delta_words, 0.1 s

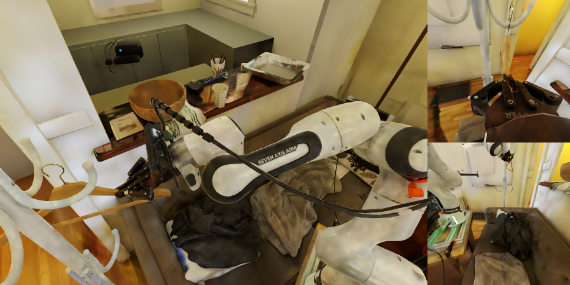R -242 487 328, -87 41 -28, -32 -3 95, 12. Camera 1045, 0 69 73, 100 0 0

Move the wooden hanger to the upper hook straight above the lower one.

R left 29 up 1 near 5 tipleft 1 close 12
